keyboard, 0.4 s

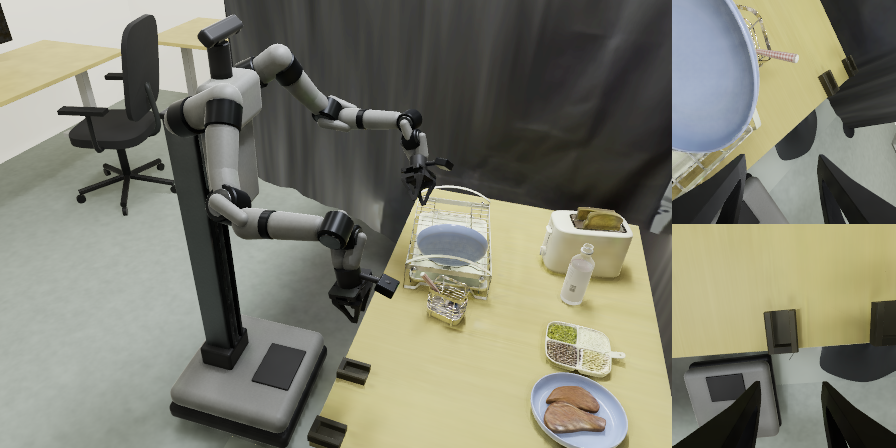R 48 844 874, 19 98 -8, -42 1 -91, 39. L 246 818 1324, -4 57 -82, -66 -63 -40, 45. Base. Camera 1076, 0 56 83, 100 0 0

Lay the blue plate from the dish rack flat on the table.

B 20 -1 0.0
